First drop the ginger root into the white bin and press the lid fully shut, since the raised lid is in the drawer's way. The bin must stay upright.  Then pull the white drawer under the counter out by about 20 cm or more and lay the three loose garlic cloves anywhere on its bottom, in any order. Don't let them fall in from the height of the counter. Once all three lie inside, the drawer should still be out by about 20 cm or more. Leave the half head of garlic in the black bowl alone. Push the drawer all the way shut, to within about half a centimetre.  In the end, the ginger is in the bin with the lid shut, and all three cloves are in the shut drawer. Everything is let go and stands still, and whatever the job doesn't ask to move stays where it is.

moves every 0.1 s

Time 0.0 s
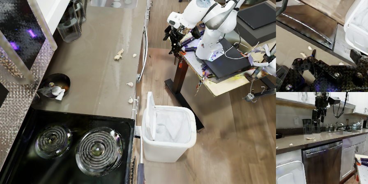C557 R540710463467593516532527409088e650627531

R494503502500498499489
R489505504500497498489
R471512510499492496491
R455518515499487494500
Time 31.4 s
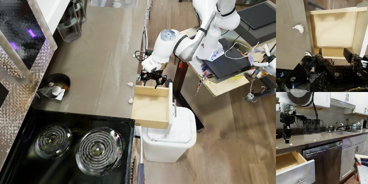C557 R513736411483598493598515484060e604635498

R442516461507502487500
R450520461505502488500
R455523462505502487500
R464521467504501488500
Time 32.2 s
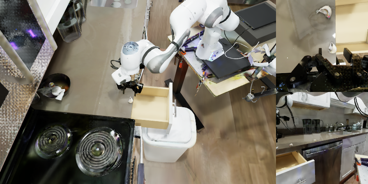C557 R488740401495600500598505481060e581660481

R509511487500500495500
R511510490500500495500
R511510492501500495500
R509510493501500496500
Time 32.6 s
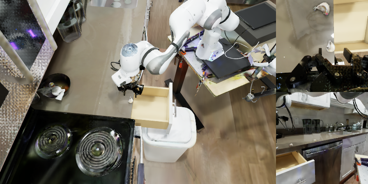C557 R490741399498600500598502482060e580663479

R505508495
R501505497
hold
hold
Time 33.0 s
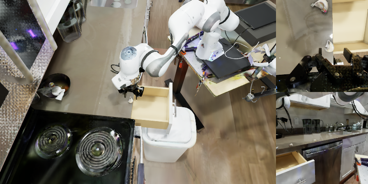C557 R490743398500600500598500482060e579665478

R501497501
R502498501
R502499501
R502499501
R502499501
R502499502
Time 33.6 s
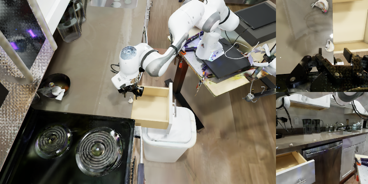C557 R490743398500600500598500482060e579665478

R502499502
R502499502
R501504501
R501509500
R500520499
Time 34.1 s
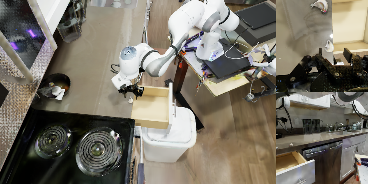C557 R491744398500600501598500481060e579666478

R499530498
R496531497
R494530496
R493522496
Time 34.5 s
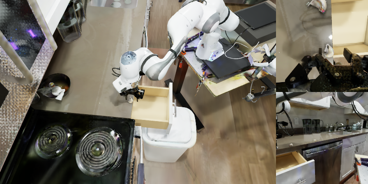C557 R492751399502600502598499481060e579667478

R493514496
R493508496
R493505496
R493505496498500502460
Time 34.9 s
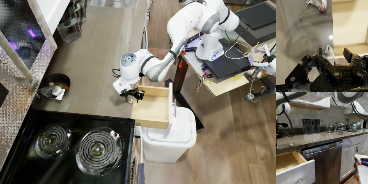C557 R492753399502600502598499481058e579667478

R493505496498500502460
R494505497499500501460
R496505498499500501460
R497503499500500501463
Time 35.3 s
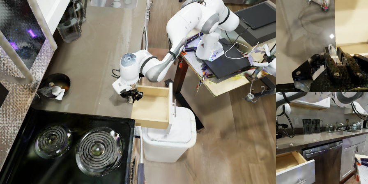C557 R490753398500600500598500481025e578668478

R498501499500499501473
R500502499500499500478
R500502499500499500478
R500502499500499500478
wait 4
R500495499
R500488499
R504469498
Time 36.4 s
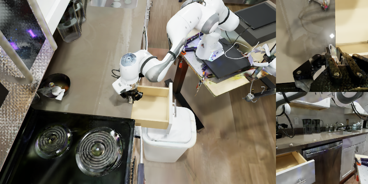C557 R490753397500600500598500481023e579667478

R508451499500498500490
R535449497501497500490
R562453495502496499490
R581482496504496499490
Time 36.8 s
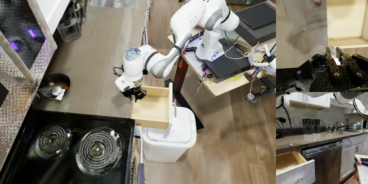C557 R497742392500600496599500484023e582662478

R589509498505497499490
R570544505504497500490
R548569512503497500490
R524583519503497501490
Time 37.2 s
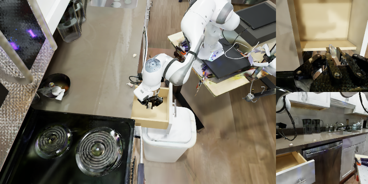C557 R518755388501600498599499488023e590655478

R508588520502498501490
R502583515502498501490
R500578509501497501490
R499561505501497501490
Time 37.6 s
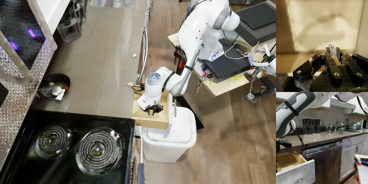C557 R520782391501600500599499489023e587662475

R499546503
R497528503
R495516502
R494509502
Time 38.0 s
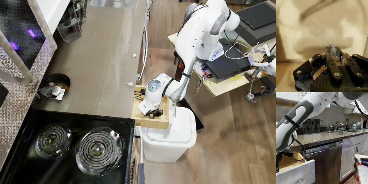C557 R522794392501600500599499489023e585667472

R493506502
R493503501
R493501501
R493499501
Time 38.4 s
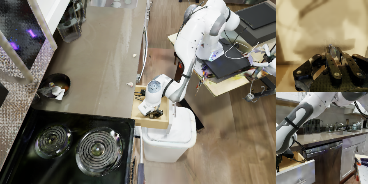C557 R522796392501600500599499489023e584668472

R493497501
R493497501
R494497501
R497499501
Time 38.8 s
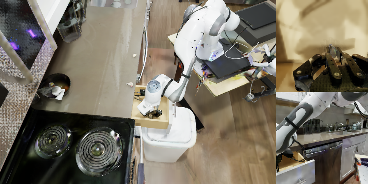C557 R520795392500600499600500490023e584669472

R499500502
hold
R502500501
R502499501
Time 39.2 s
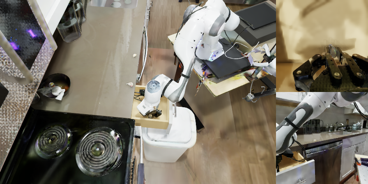C557 R519795392500600500600500491023e584669472

R502499501
R501499501
hold
hold
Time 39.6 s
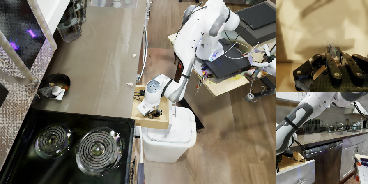C557 R520795392500600500600500491023e584669472

hold
R500500501500500500524
R500500501500500500524
R500500501500500500524
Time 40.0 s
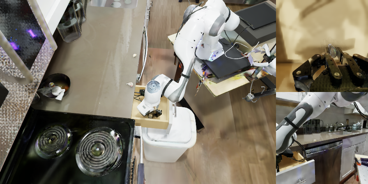C557 R520795392500600500600500491029e584669472

R500500501500500500522
R500500501500500500512
hold
hold
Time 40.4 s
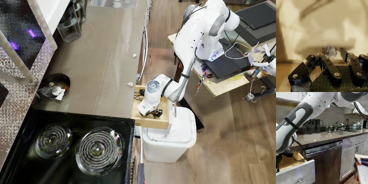C557 R520795392500600500600500491046e584669472

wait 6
R501493500
R501486500
R501467500
R501448501
R501424501500490500500
R502408502500480500500
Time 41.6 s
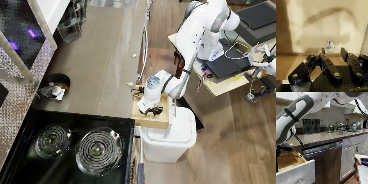C557 R519783391500600500600500497046e586663475

R503400504500472500500
R503399506500468500500
R495405515500466500514
R487411523500466500514
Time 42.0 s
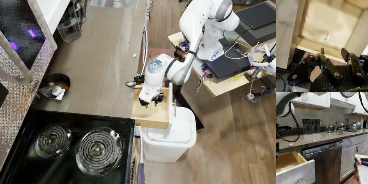C557 R518753393500600500596500529054e588652483

R471435541500466500510
R458455554500465500500
R449480564500465499500
R446497568500465499500
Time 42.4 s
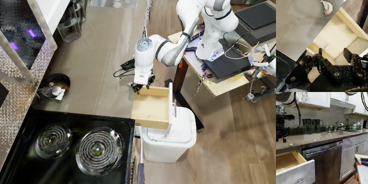C557 R504738409500600500580500561059e587646492

R453508562500468499500
R460512554500471500500
R473512535499478500500
R482511519499484501500
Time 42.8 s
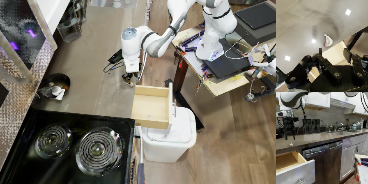C557 R491741427501600501560498580059e582646498

R491508504498490501500
R496505496498494502500
R498503493498497502500
R497502493498499502500
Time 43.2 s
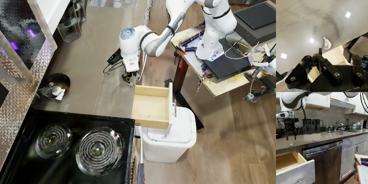C557 R490742429502600502555498584059e581647499

R496502494
R496502495
R497502496
R498502497
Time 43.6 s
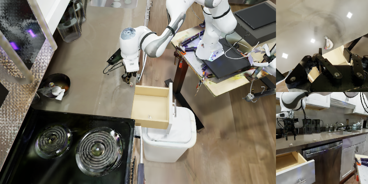C557 R490742428501600500555499584059e581647499

R499502499
hold
hold
hold
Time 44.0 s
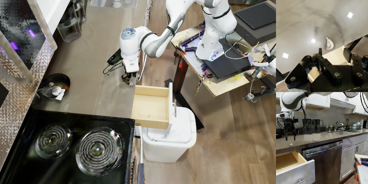C557 R489743428500600500555500584059e581647499

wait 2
R499504500500501500500
R498510500500503500500
R497521501500504500500
R496530501500505500500
R497530501500505500500
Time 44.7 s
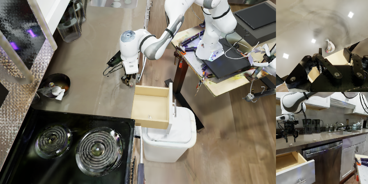C557 R489747428500600499555500583059e580648499

R498527500501504500500
R499516500501504500500
R499508500501503501500
R499502500501503501500
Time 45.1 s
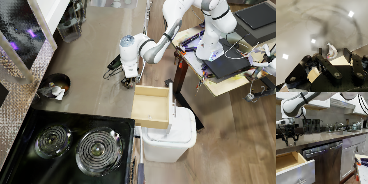C557 R488754428501600499556500583059e578650498

R499499500501503501500
R500499500501503501460
R500499500501503501460
R500499500501503501460
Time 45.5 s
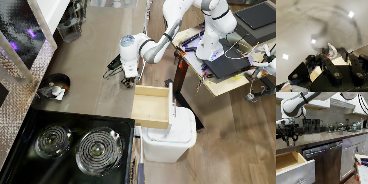C557 R488754428500600500556500583041e578650498

R501498500501503500460
R502499500501503500464
R502500500500503500474
R502500500500502500475
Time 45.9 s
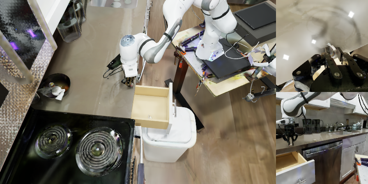C557 R488753428500600500557500582025e578650498

R502500500500502500475
R502500500500502500475
R502500500
R502500500
R502500500
R502500500
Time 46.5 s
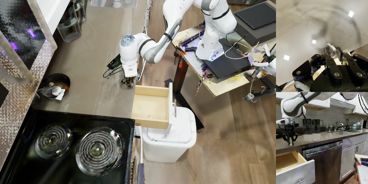C557 R488753428500600500558500582025e578650498

R502494500500503500490
R502487500500505500490
R504469499500510500490
R507452497501515500490
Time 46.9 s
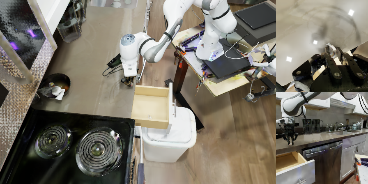C557 R488752428499600499562501579025e578649498

R528448483501522499490
R548452470501527498490
R566470457501530498490
R577487453501531497490
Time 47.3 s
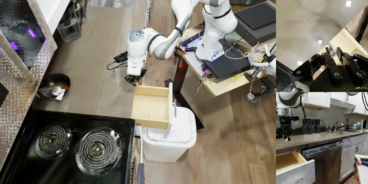C557 R496739419497600499579503561025e585644498

R574515458501532497490
R565536465500532497490
R542559479499533498490
R523575490499533499490
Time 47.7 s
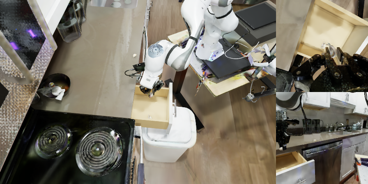C557 R519750406499600500596501528025e591643493

R507585498499533499490
R498590500500533499490
R496585499500526499490
R496578496500518499490
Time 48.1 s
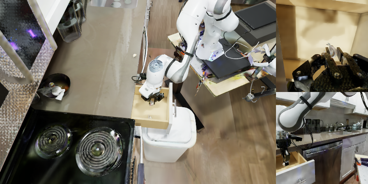C557 R522776407500600500600500498025e587650487

R497559494500510500490
R497544493500505500490
R495528493
R493519493
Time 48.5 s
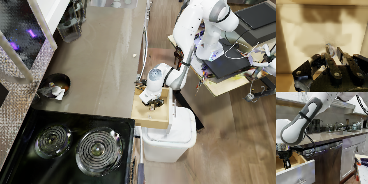C557 R523791407501600500600499491025e583657483

R491513494
R491512494
R491509494
R492506494
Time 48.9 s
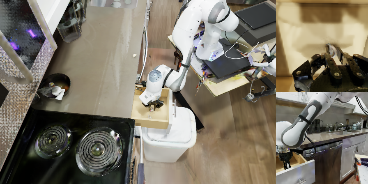C557 R523794407501600500600499491025e582658482

R492504494
R491502494
R491502494
R492502494
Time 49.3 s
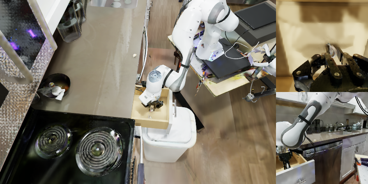C557 R522794406500600499600499491025e582659482

R494503495
R496503497
R498502499
R500500501
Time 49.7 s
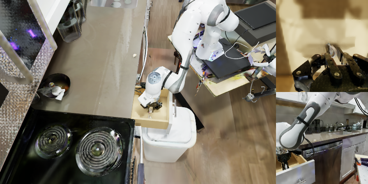C557 R521795405499600499600501491025e581661480

R501498503
R502497503
R502498503
R502498502
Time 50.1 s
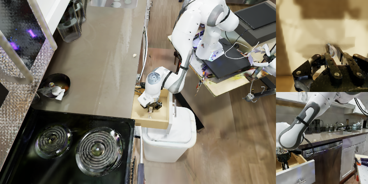C557 R521795405500600500600500491025e581661480

R501498502
R501498502
R501498501
R501498501
R501498501500500500524
R501498501500500500524
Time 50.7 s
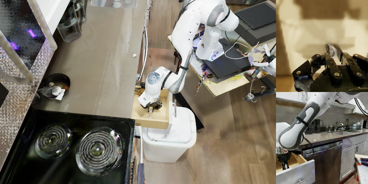C557 R521795405500600500600500491029e581661480

R501498501500500500524
R501498501500500500516
R501498501500500500506
R501499502
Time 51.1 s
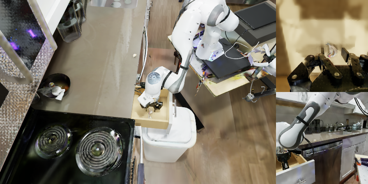C557 R521795405500600500600500491049e581661480

R501500502
R502500502
R501501501
R501500501
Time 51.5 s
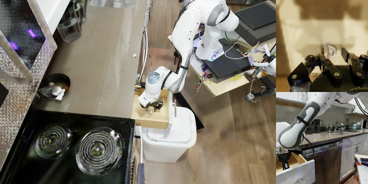C557 R521795405500600501600500491049e581660480

hold
hold
R499494500
R499487499
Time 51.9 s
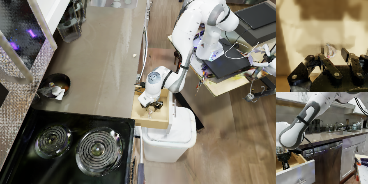C557 R521794406500600501600500491049e582660481

R499469499
R500453500
R502432501500504500500
R503418502500507499500
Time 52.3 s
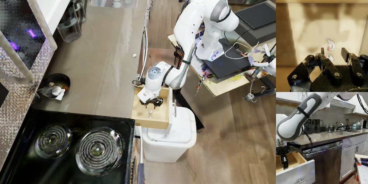C557 R520781405499600501599501490049e585654484

R504409503499510499500
R505407504499511499500
R502412514499512498507
R499418523499512498507
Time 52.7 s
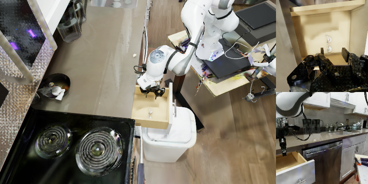C557 R519752408498600502598503480054e592643492

R490437543498512498505
R484454560498512498500
R479477574498512497500
R478493582498512497500
